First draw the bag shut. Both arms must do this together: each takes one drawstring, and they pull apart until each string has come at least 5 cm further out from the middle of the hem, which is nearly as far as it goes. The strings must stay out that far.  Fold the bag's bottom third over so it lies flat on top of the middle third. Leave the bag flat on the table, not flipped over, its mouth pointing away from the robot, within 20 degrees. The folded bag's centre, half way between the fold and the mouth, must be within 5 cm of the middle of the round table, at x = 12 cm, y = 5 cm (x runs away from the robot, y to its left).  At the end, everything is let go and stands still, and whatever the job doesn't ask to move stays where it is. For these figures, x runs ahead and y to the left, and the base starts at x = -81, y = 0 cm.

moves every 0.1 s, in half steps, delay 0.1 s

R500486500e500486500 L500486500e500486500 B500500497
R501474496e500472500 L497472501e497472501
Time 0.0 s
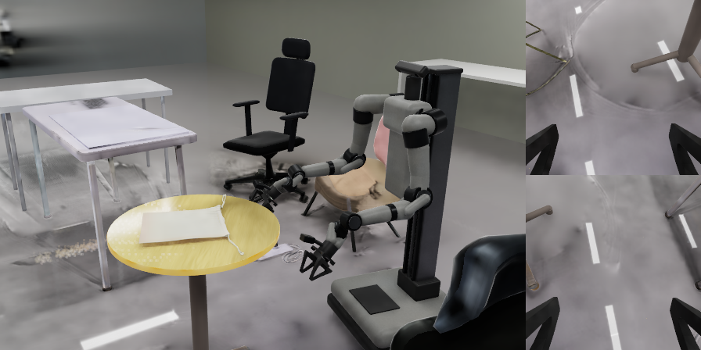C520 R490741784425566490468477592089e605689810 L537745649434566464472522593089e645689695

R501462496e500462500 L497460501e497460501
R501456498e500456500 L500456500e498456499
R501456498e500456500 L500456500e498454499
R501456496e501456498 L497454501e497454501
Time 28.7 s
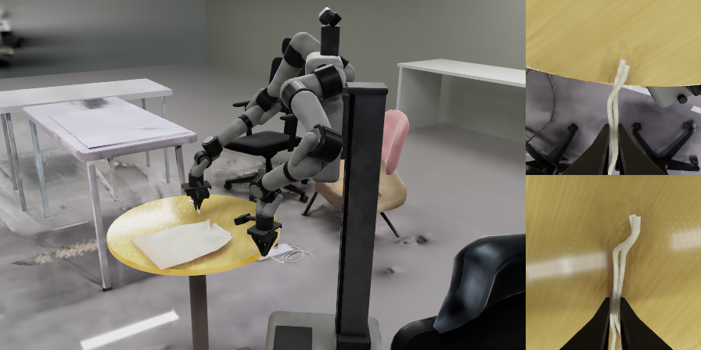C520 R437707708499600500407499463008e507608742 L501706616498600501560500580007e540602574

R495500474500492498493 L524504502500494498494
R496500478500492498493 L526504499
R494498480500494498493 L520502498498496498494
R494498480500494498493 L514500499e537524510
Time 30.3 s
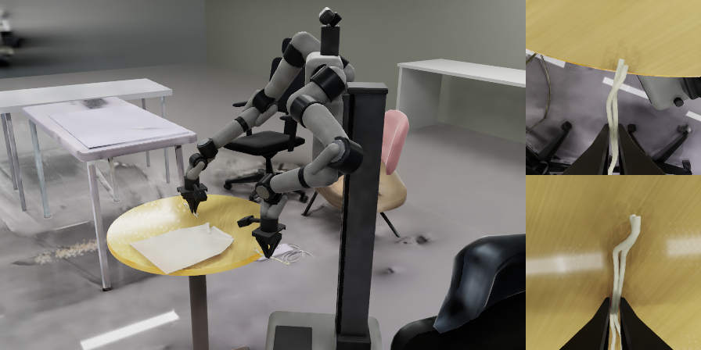C520 R434708703500600500410500456008e504608736 L504707616498600501556500583007e553610576

L504498498
L504498500
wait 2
R500498500500500502520 L502498498500498498521
R500498500500500502520 L502498498500498500521
R500498498498500500517 L500498502500498500517
R500498496 L492496503
R501496494 L490496505
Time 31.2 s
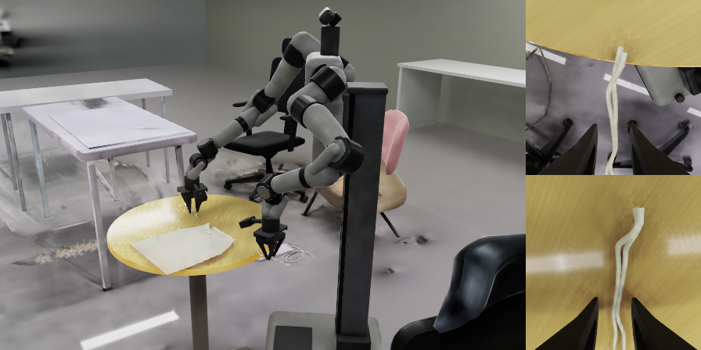C520 R434708704500600501410501456026e504608736 L506708615499600500557501582026e553610576

R502498496 L496498504
hold
R502454502498502502508 L493472491514490501509
R505412508498504502508 L490448481526480501509
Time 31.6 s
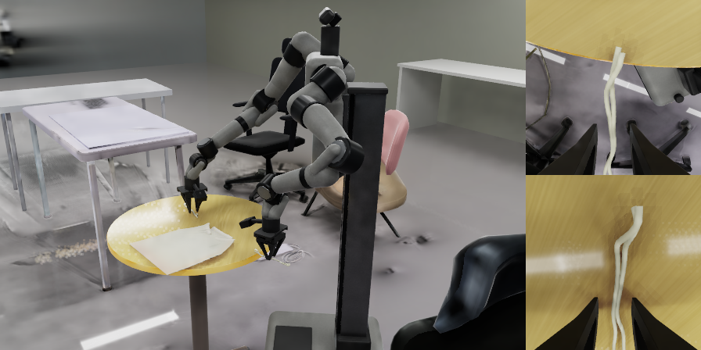C520 R434708704500600501410500456026e504608736 L506708615500600500556500583026e553610576

R510418541500514504507 L487458475526484499508
R517450573501524508500 L510488495531486491500e563510512
R532478579503524506500 L510500497529484491500e560528522
R543492572500522504500 L480498480522480498500
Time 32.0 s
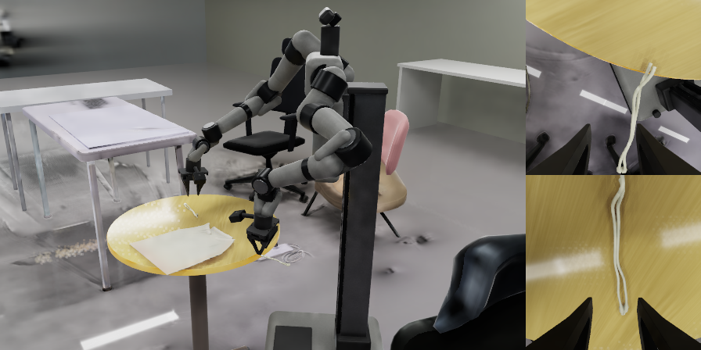C520 R435693711494600499406494466036e509602751 L500700611496598520544484588036e558604572

R537488569497524508500 L461492476522482502500
R530486561497522508500 L458492478522484502500
R535490571499524506500 L456488482522484502500e501516510
R535488571497526508500 L456488482524484502500e499520512
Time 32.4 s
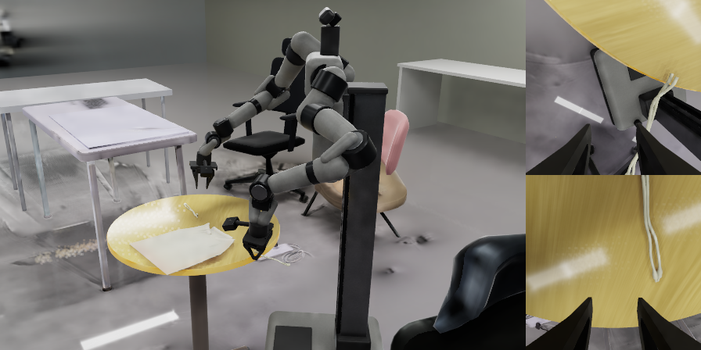C520 R442691723489599498402489481036e517599762 L494700606494594533533471590036e561606574

R533486565497524508500 L458490480522484502500
R531488569499524508500 L458492478522484502505
R533486567497524508500 L454492482524484504505
R533486565497524508500 L456490484522484502500e480512506
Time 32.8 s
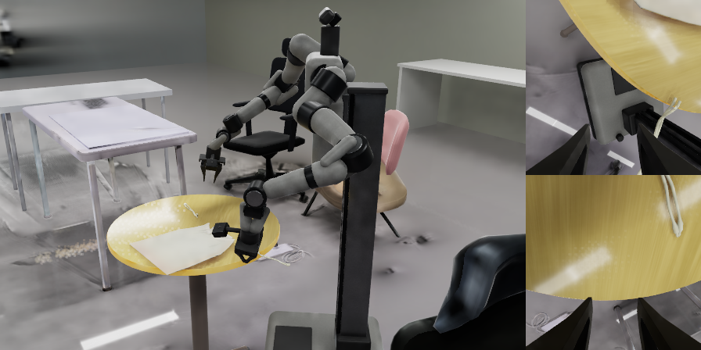C520 R448688735482598498402482498036e526595770 L487699601489588545522458588039e559609575

R535488569499524508500 L456490484522484502500e477514508
R535486567497526508500 L452490483524482502500
R534488563497524506500 L456494480522484502500
R533488567499524508500 L450490485522484504500
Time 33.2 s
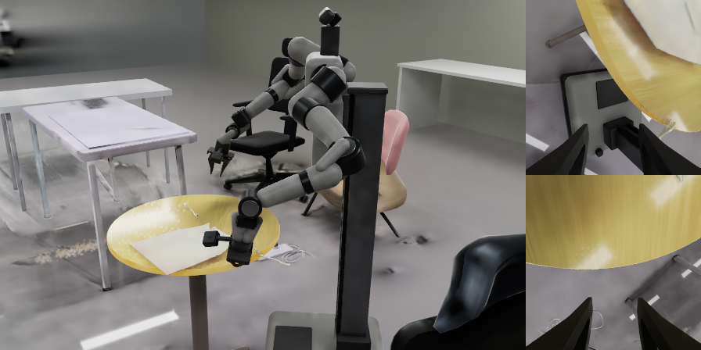C520 R454686748475597498404476515036e534590776 L479699596484581556511445583040e554610576

R535486565497524508500 L447490489525484506500
R535486565499524506500 L448492487524484504500
R535486565499522508500 L448492487524484504500
R534486563497524508500 L444490485523482506500
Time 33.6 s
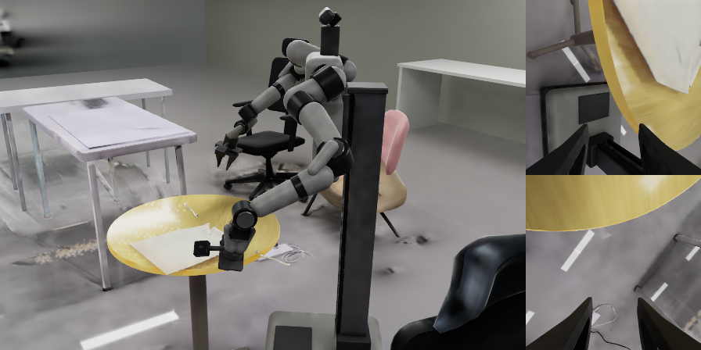C520 R460683761469595501410470532036e541584780 L471700593476571566502432573040e546612577

R534488563497522506500 L448492487521484506500
R520492536498512504500 L443498490526482503500
R507494507 L432502487530480503500
R499496490 L420498486533476507500
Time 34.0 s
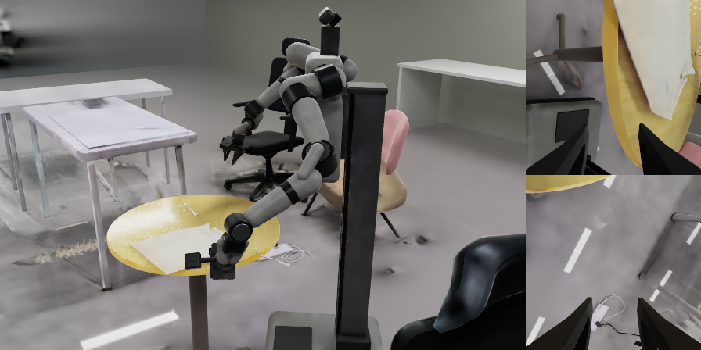C520 R465682772466594505416467543036e545578782 L464701590467561572494423563040e538613580

R497496490 L411492491533476509500
R497498494 L438490504523488506500
R500504498 L439494512521490508500
L445500509519484508500e469556535
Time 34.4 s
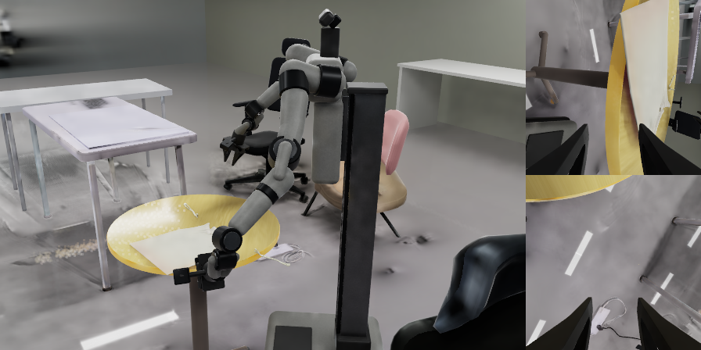C520 R465682770466594503416468543036e545579783 L451701584454546575487412546040e514615591

L475518507518492500500
R502504500 L479522510518496500500
R504504500 L482516504512496501500
L478512496510494501500
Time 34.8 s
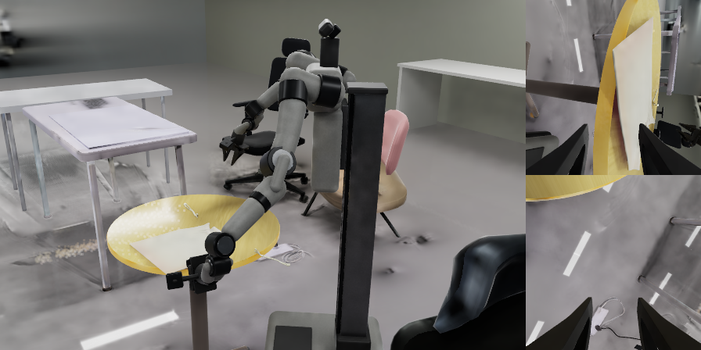C520 R464682770465593503416467543036e547581783 L445702585448538576485408536040e510623594

R504496498 L475508494512494503500
R502494498 L475508492512492503500
L481510492510494501500
L483508492508494501500
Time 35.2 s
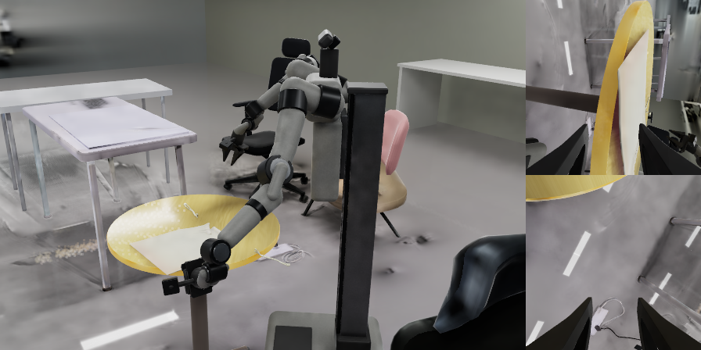C520 R464682770465594503416467543036e548582783 L441704585445533577484406529040e508629594

R502494498 L481504492508494503500
R500492498 L481502494510492503500
R500494500 L483502494508494503500
R500496498 L489500495506496503500
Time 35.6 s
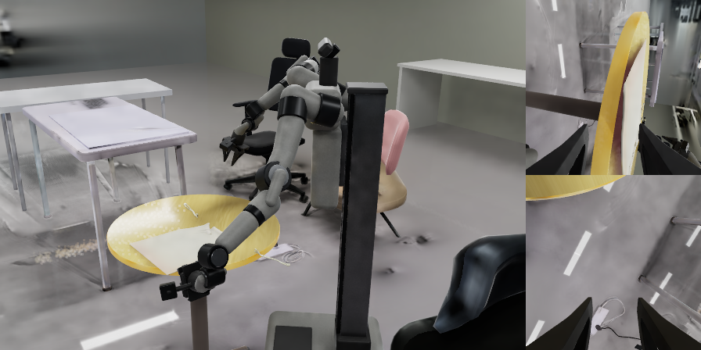C520 R464682770465594503416467543036e549584782 L439705584442530576483405524040e507632593

R500496498 L494498497
R500494498 L496494496
R500492500 L498494498
R500494500 L498494498
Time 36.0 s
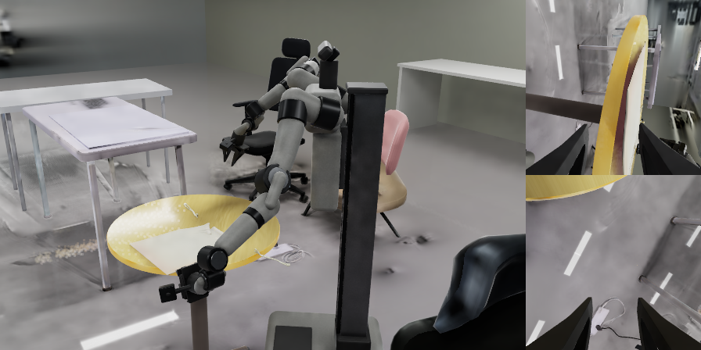C520 R464682770465594503416467543036e550584782 L438706584441528576483404523040e507634593

L498494496
L498498498
hold
hold
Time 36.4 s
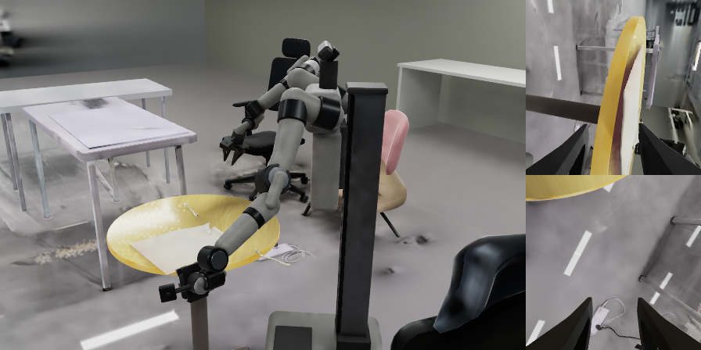C520 R465681770465594503416467543036e550584782 L438705583441527576483404522040e507634593

hold
L489506515
L481512528
L476516537
L474520541
L474520539
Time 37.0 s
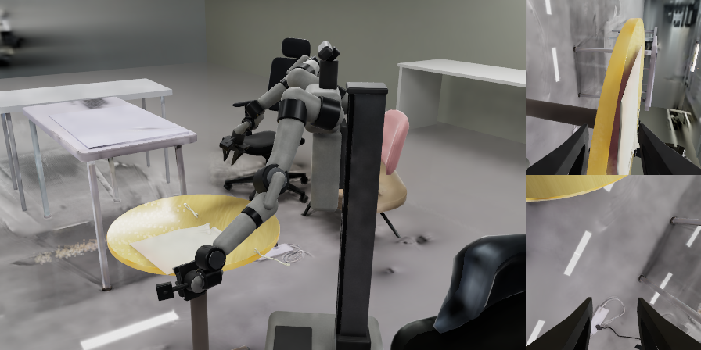C520 R464681770465594503416467543036e550584782 L435705586440526576484404521040e506635594

L473518537
R500504500 L482512524498502500495
R500504500 L493508511498502500495
L498506502498502500492
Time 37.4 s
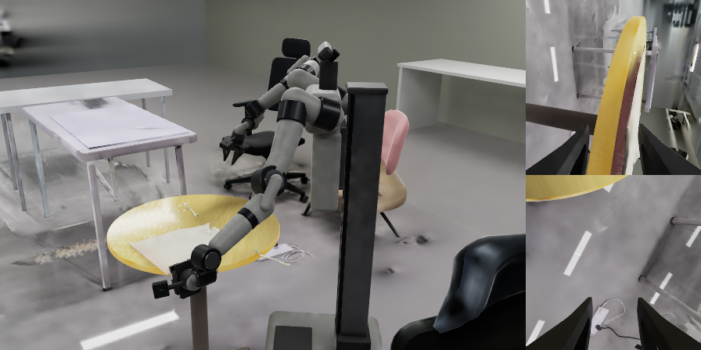C520 R464681770465594503416467543036e550584782 L431708593440526576484403520038e504637598

L498506500498502500492
L500508500498500498492
L500508500498500498492
L500504500498500500492
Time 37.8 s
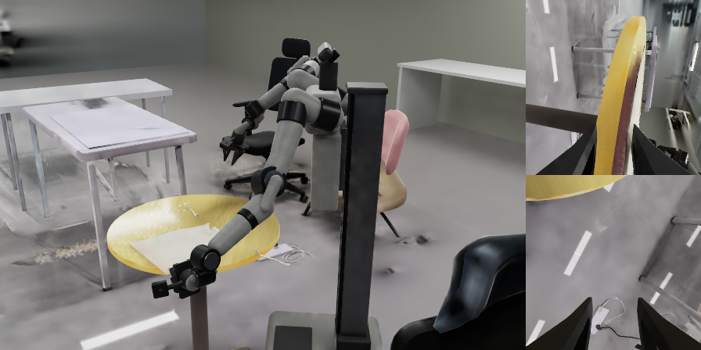C520 R465681770465594503416467543036e550584782 L431708594440526576485403520026e504637598

L500504500498500500492
L502506500498500498492
L502502498498500500492e508508499
L500502498498500500494e512514499
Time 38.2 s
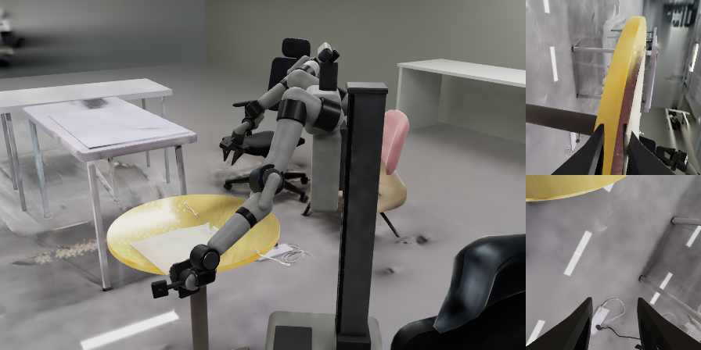C520 R465681770465594503416467543036e550584782 L430707594440526576485403521015e503636598

L504506500500500498494
L510512501500500496495
L504504500500502498495
L502502500500502498495
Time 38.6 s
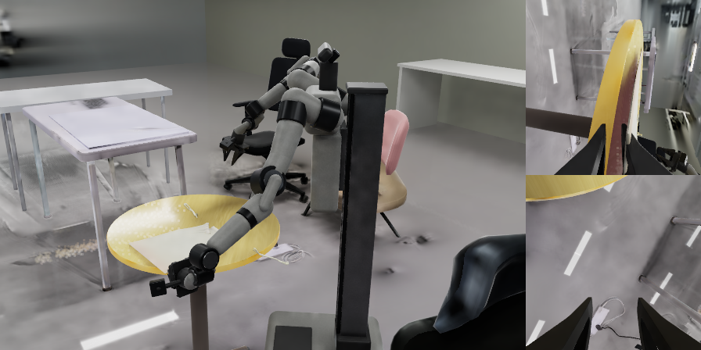C520 R465681770465594503416467543036e550584782 L429707594440525576486403520013e505638598

L502492502489506511506
L504482504478508524500
L517484508475510531500e604594514
L525492514477510528500
